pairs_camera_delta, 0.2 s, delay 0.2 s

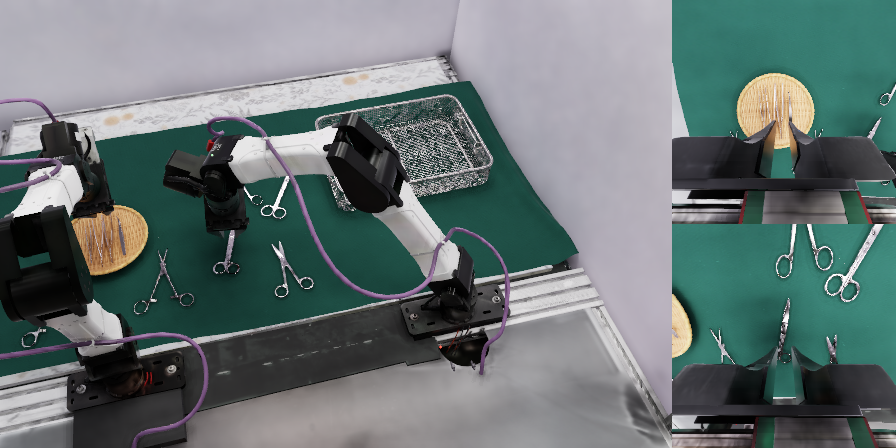R -213 12 1199, -10 22 97, 99 -7 12, 22. L -460 -29 1171, -17 4 98, 96 -23 17, 21. Camera 1008, 0 -62 -78

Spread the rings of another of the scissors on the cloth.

R: position x=+12 y=+12 z=-24 rotation rx=-0.5 ry=-13.4 rz=-19.0 grip=+1 | L: position x=+44 y=+24 z=+2 rotation rx=+4.8 ry=+12.8 rz=+16.7 grip=+8
